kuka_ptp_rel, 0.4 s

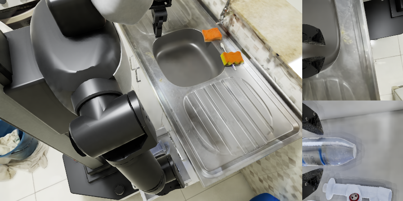R joints -17 -24 86 -37 92 -4 14, 181 -275 -410, 18 1 -98, 0 100 1, 75. L joints -74 66 -80 -105 -19 -61 -85, 351 296 101, -2 10 -99, 20 98 9, 22. Camera 23 -383 819, 19 43 -89, 91 -40 0

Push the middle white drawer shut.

R: PTP_REL {A1 0.10, A2 -11.43, A3 -0.60, A4 -20.83, A5 -0.94, A6 -1.25, A7 9.54}
R: GRIP(76.8)
L: GRIP(23.1)
